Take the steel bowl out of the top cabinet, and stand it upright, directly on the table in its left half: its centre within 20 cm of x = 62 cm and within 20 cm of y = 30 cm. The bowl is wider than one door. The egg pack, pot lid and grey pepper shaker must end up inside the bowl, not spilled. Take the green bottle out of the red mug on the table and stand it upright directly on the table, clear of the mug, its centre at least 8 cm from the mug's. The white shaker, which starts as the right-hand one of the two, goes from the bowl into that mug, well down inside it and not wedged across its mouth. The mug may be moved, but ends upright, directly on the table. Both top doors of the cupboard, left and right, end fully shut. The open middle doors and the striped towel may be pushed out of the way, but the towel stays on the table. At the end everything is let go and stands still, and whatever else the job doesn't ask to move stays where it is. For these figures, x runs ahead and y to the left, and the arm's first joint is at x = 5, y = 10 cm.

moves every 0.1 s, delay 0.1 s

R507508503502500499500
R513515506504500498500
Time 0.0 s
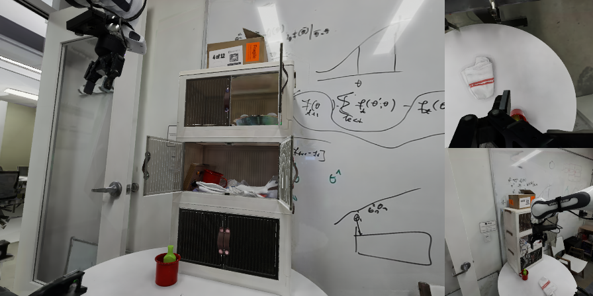C495 R410458396487598486415496552088e401376288

R530533513509501495500
R545549519513501492500
R557561521516500490500
R561568521517500489500
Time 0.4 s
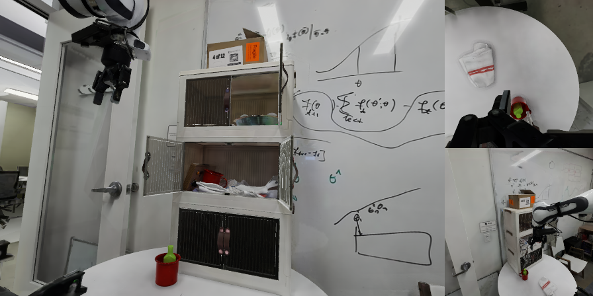C495 R417467401491599496416495554088e401376288

R559571520516497489500
R556573519514494490500
R550576517511490491500
R547579517509487491500
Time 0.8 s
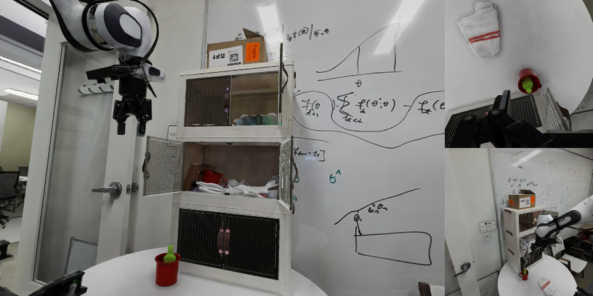C495 R434489408501599512414494552088e405376295

R546581518507485492500
R545582519506485492500
R545583520506485492500
R546584521506484492500
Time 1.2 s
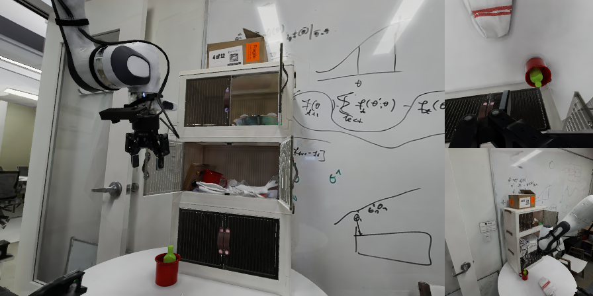C495 R447512412506598520408498540088e414379312

R539582529509483493500
R533580538512482494500
R518576555518479496500
R505574567523477498500
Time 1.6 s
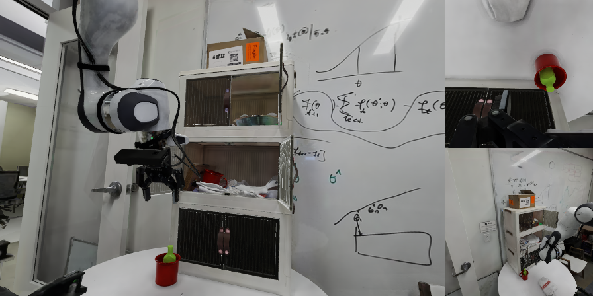C495 R457535417509595530403502524088e428390331

R496570575526477499500
R494568577527478500500
R496556567523482501500
R499544556520486501500
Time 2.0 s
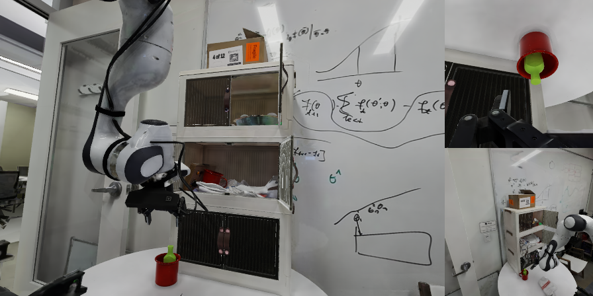C495 R454555433500586551400500501088e450413344

R504525540514492500500
R506510528510496499500
R505500519506498499500
R503494514504498499500
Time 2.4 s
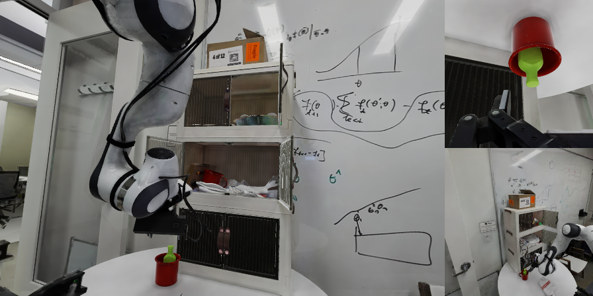C495 R454565442494580560400498493088e461431346

R502492511503498499500
R503494508503499499500
R503497504
R502499502
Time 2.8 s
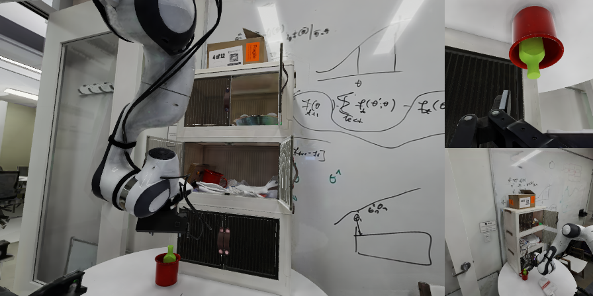C495 R454564445494578562400499492088e461432346

hold
hold
hold
hold
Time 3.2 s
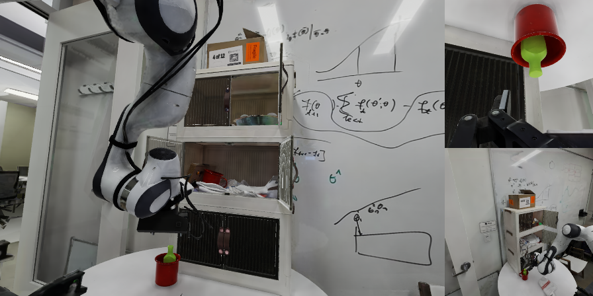C495 R455564445494578563400499492088e462432346

hold
hold
hold
hold
R501505503500500500461
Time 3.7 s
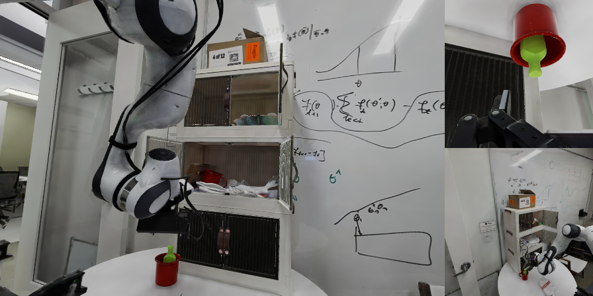C495 R454564445494578563400499492088e462433346

R502510506500500500461
R504522514500500500464
R504533521499501500474
R503539526499501500484
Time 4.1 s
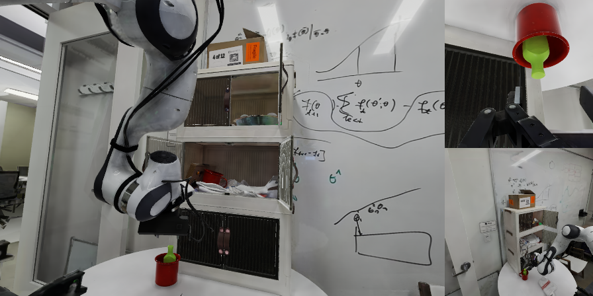C495 R455565446495577563400499492065e462434346

R501542529499500499494
R501538525
R502532521
R503524515497500499500
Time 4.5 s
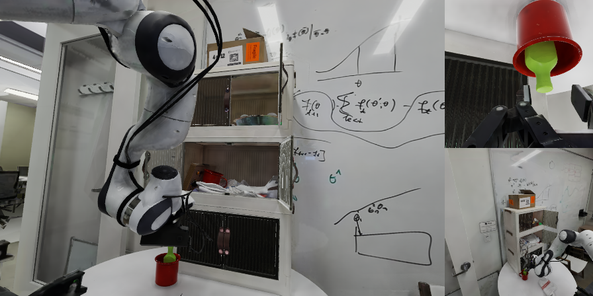C495 R455575454494576565400499493048e462446350

R503517510497500499500
R503511506497500499500
R502507503497500499500
R501506501496499499500
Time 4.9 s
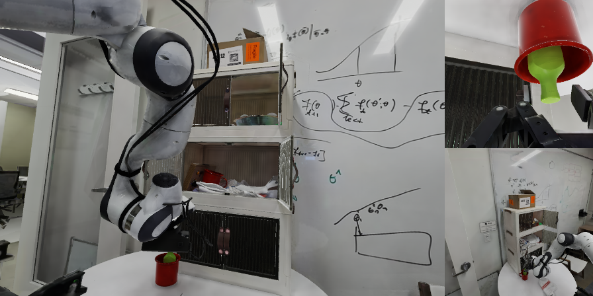C495 R456579457495576565400499494048e461451352

R500505500496499499500
R500505500496499499500
R500504500497499499500
R501502499
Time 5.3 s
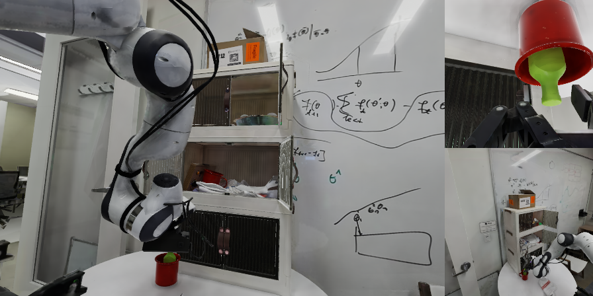C495 R456580457495577564400499492048e460452352

hold
R501499499
R501498499
R500498499
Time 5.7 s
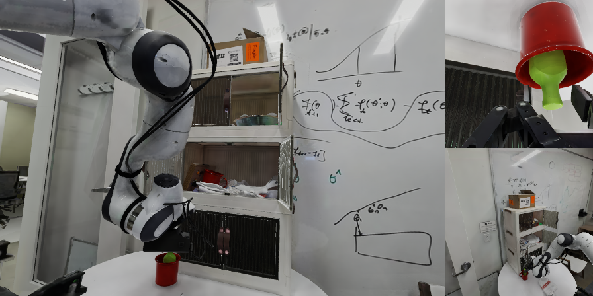C495 R456581457495578563400500492048e460452353

R500498499
R500498499
R499498498
R499499498
R499499498
R498500498
R498500498
R498500498500501500460
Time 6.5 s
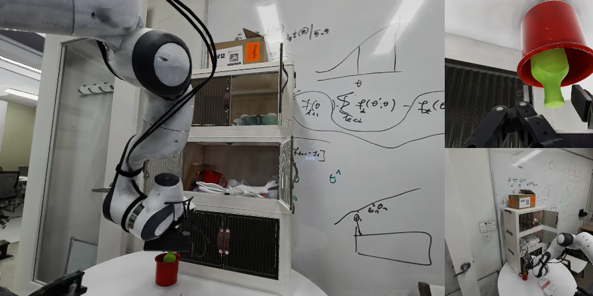C495 R456580457495578563400500492048e459451353

R499499498500501500460
R499499499500500500460
R500498500500500500465
R501499500501500500475
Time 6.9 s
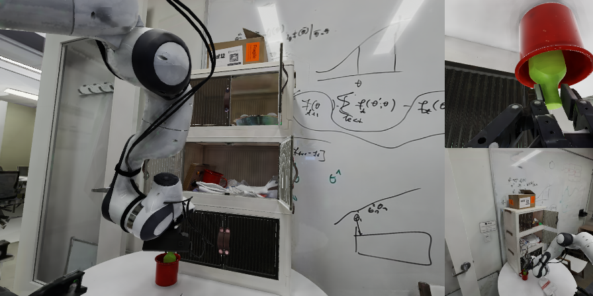C495 R456580457495578562400500493023e459451353

R501499500500500500480
R500494500500500500480
R500487500500500500480
R500471500
R500458499
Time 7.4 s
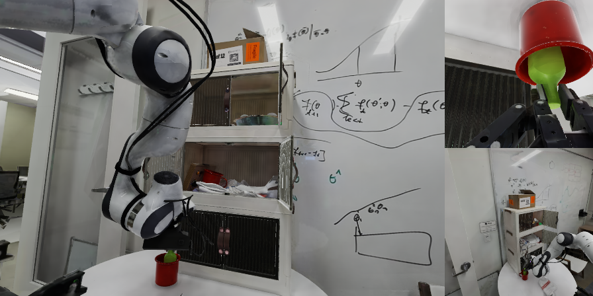C495 R456579457495578562400500493020e459448353

R503446497
R504440493
R514447483
R524456474
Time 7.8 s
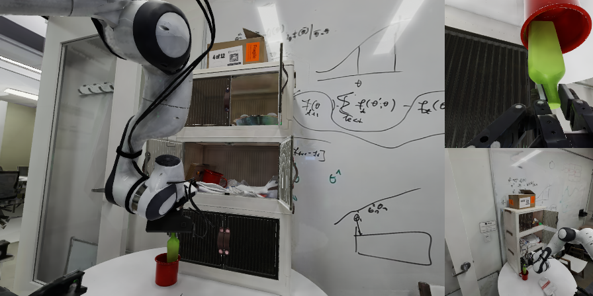C495 R458565458497577564400501493020e459438351

R532474467499501502490
R536488465499502502490
R534498468500502502490
R531504472501505502490
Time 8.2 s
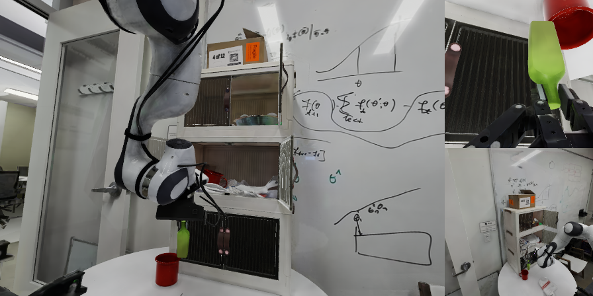C495 R469556449499578562400501497020e463429342

R530505476501507501490
R530506479502509501490
R533507480503512500490
R536508479503515500490
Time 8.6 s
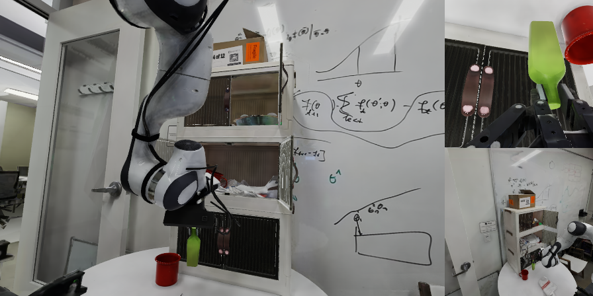C495 R479559440503579561400500506020e467428337

R537509479503516500490
R537511479503516500490
R537513480502515499490
R535515482502515499490
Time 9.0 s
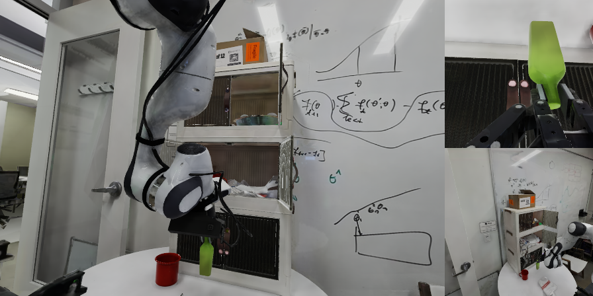C495 R492562431513579559403500522020e468429336

R528524487503512499490
R520530493503509500490
R514534499503507500490
R511529505504505499490
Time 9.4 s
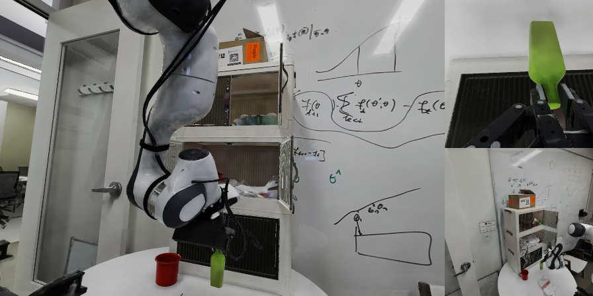C495 R500566424520580557406500534020e469431336

R508528509504503498490
R506526512504501498490
R504524513503501498490
R504522513503500498490
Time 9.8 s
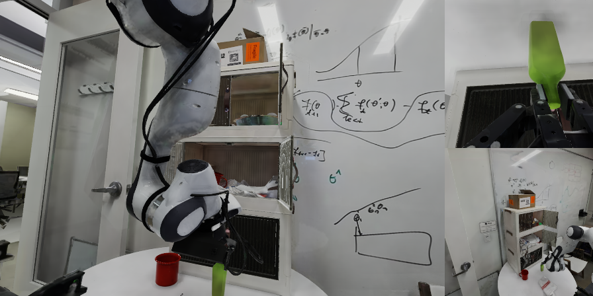C495 R501573422522580556407500537020e470437337

R504520512503500498490
R504519511503500498490
R504517511503500498490
R504517510503500498490
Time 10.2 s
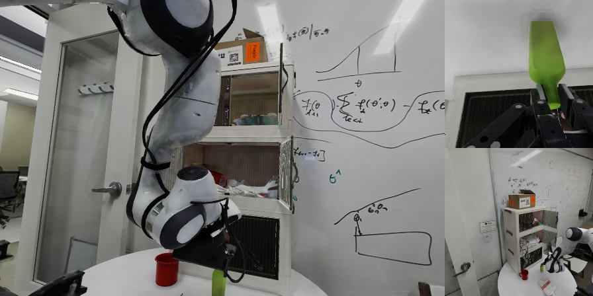C495 R501576423522580556407499537020e471440338

R504517510503500498490
R503515510503500498490
R503512510503500498490
R503510510503499498490
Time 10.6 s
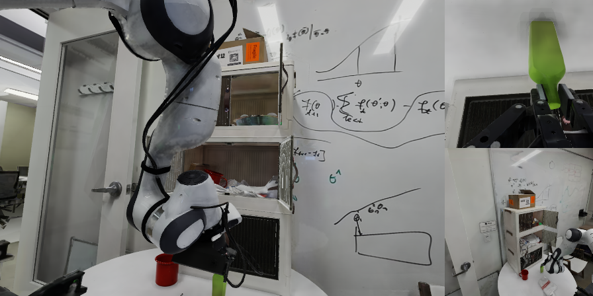C495 R502579423522580556407499538020e471442339

R503509510503499498490
R503508510503499498490
R502508510503499498490
R501508509503499498490
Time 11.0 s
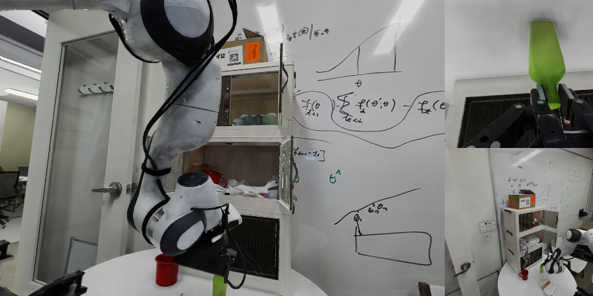C495 R502579424523579556408499538020e471444339

R500506507
R500503504
R500500502
hold
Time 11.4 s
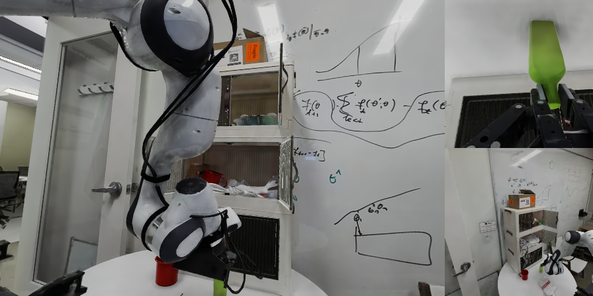C495 R502581426524577558407500538020e471447340

hold
hold
hold
hold
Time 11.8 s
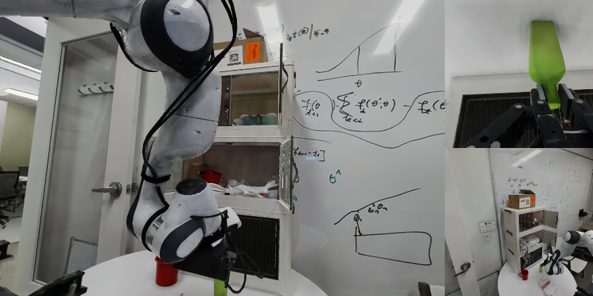C495 R502581426524577559407500537020e471447340

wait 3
R500500498
R499500498
hold
hold
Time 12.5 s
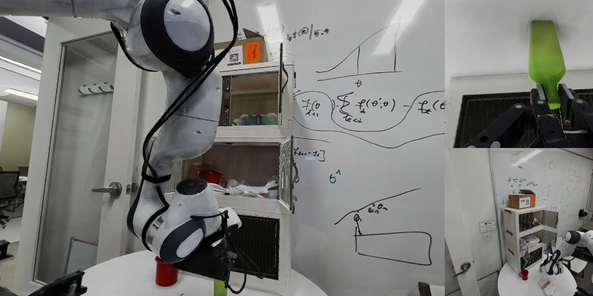C495 R503581426524577559407500537020e471448339

hold
R499500499499500501528
R499500499499500501528
R499500499499500501528
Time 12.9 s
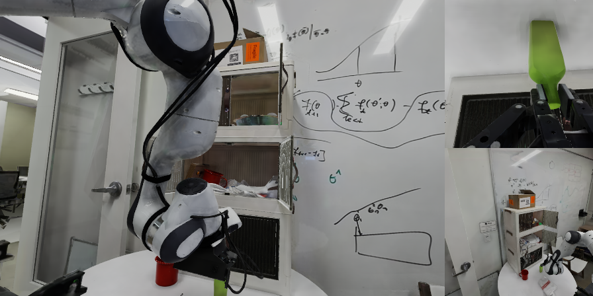C495 R502581426523578559407500537024e472448339

R500498499500500500520
R499493497500500500510
R498489494
R496477488
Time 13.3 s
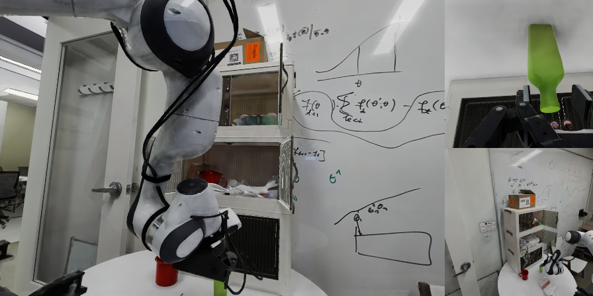C495 R502582425523578558407499537049e472447339

R494466484
R494448488499501499500
R494432493498501498500
R494417503497503498500
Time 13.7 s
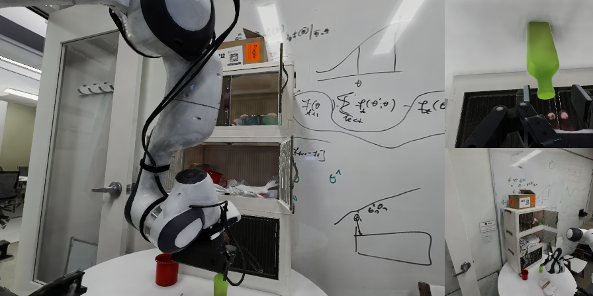C495 R501574423522579558407500536048e471439337

R494408509495504498500
R493404513493505499500
R492402515493505499500
R493402514493506499500
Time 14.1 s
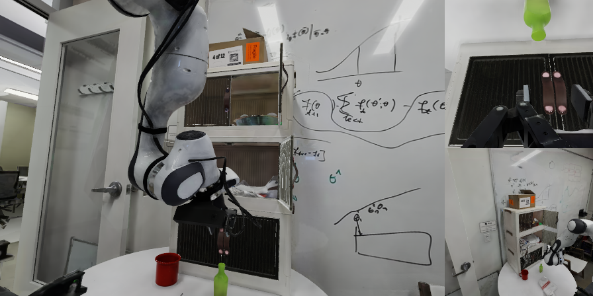C495 R500551427525580555407504537048e461418337

R496403512493506498500
R497404510494506498500
R497404511496506499500
R495404508499505500500
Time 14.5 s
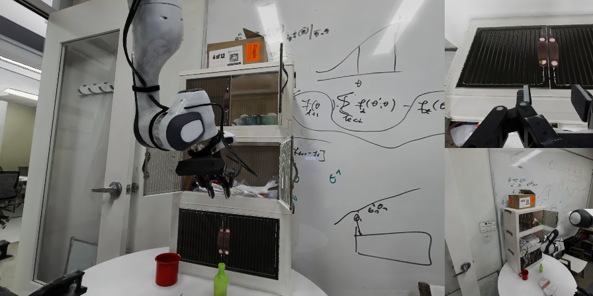C495 R499524433527583548408509537048e443398334

R495404506502503501500
R494404502505502501500
R494405500507501502500
R492405500508498502500
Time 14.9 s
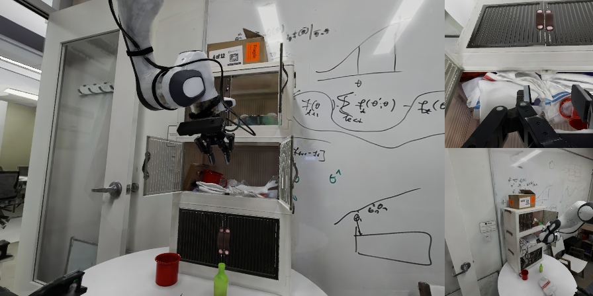C495 R498496435528583549408508539048e430386324

R492405500508497501500
R492405501508496501500
R492403504508496501500
R493404506508496501500
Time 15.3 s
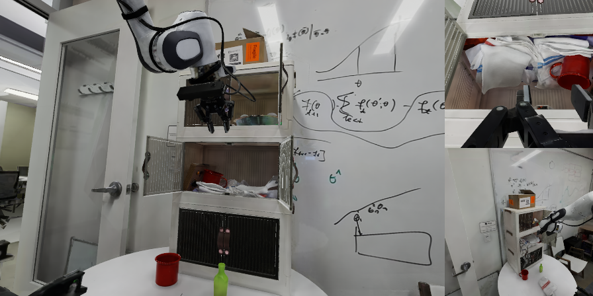C495 R496470435525580555407504536048e420379312

R495406508509496501500
R497423508508497501500
R500440508507498501500
R503463507505499501500
